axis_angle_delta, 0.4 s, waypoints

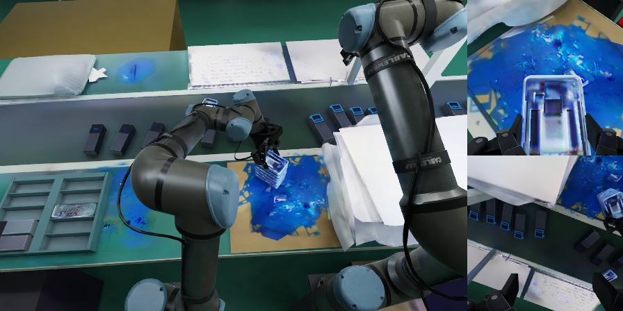R 559 -348 552, 32 -2 -95, -35 93 -14, 88. L 495 -128 121, -33 -38 -86, -74 67 0, 74. Camera -102 40 1047, 57 -1 -82, -5 -100 -2

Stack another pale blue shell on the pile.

right position: 0.0 0.0 0.0; gripper: 8.7
left position: -0.1 0.0 -0.3; rotation: 0.31 0.65 -0.70 0.1; gripper: 3.9
